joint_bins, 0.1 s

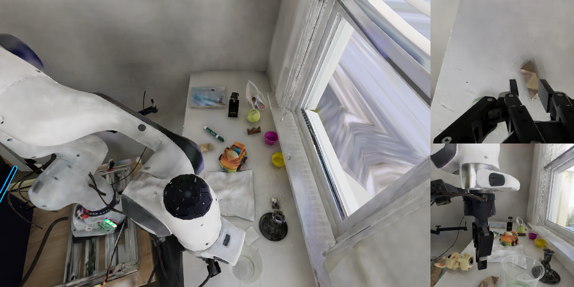R joints -36 -16 -10 -136 -1 125 -49, 333 -340 96, 6 -4 -100, -9 100 -4, 30. Camera 311 -471 720, 19 60 -77, 95 -31 0

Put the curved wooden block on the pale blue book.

125 125 133 124 128 133 157 205
